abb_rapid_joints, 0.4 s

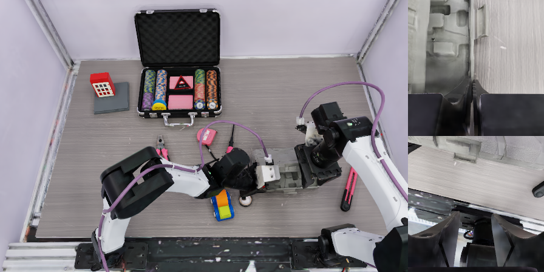R joints 11 70 60 -74 -6 -1, 167 -252 146, 9 13 -99, 22 -97 -11, 39. L joints -60 114 55 26 23 15, 190 -143 32, 5 -86 -50, -100 -5 -1, 4. Camera -156 19 971, 49 2 -87, 0 -100 -2
T_ROB_R: MoveAbsJ [10.9,69.9,60.0,-73.6,-6.3,-0.8], vmax, fine, tool0;
T_ROB_R: g_MoveTo 38.7;
T_ROB_L: MoveAbsJ [-60.4,114.2,54.8,26.2,22.6,15.3], vmax, fine, tool0;
T_ROB_L: g_MoveTo 4.2;

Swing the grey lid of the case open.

T_ROB_R: MoveAbsJ [18.7,32.1,29.9,-42.8,6.6,7.4], vmax, fine, tool0;
T_ROB_R: g_MoveTo 29.9;
T_ROB_L: MoveAbsJ [-60.4,113.5,53.7,26.2,22.0,14.5], vmax, fine, tool0;
T_ROB_L: g_MoveTo 0.0;
